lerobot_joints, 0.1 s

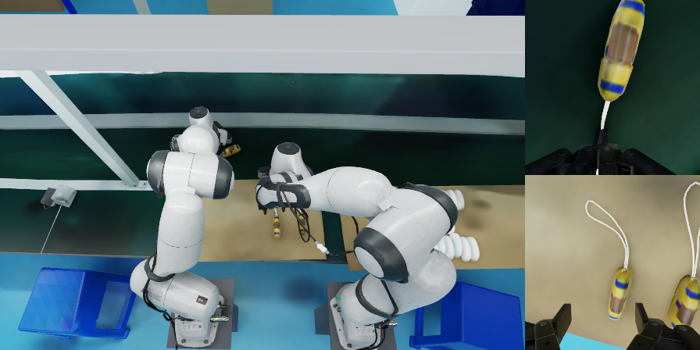R joints 20 3 17 -142 18 137 11, 323 14 112, -22 11 -97, 21 -97 -16, 71. L joints -19 39 20 -110 -21 145 61, 619 300 -4, 0 0 -100, -73 -68 0, 2. Camera -98 28 1248, 45 3 -89, 2 -100 -2
{"right_j1.pos": 20.5, "right_j2.pos": 3.1, "right_j3.pos": 17.4, "right_j4.pos": -142.0, "right_j5.pos": 18.0, "right_j6.pos": 137.0, "right_j7.pos": 10.7, "right_grip.pos": 80, "left_j1.pos": -19.3, "left_j2.pos": 39.4, "left_j3.pos": 20.2, "left_j4.pos": -109.9, "left_j5.pos": -21.5, "left_j6.pos": 145.3, "left_j7.pos": 61.5, "left_grip.pos": 3}

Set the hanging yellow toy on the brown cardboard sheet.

{"right_j1.pos": 14.4, "right_j2.pos": 14.0, "right_j3.pos": 16.4, "right_j4.pos": -128.0, "right_j5.pos": 27.3, "right_j6.pos": 127.7, "right_j7.pos": -15.9, "right_grip.pos": 80, "left_j1.pos": -19.7, "left_j2.pos": 38.2, "left_j3.pos": 20.6, "left_j4.pos": -110.4, "left_j5.pos": -21.0, "left_j6.pos": 144.8, "left_j7.pos": 61.2, "left_grip.pos": 0}
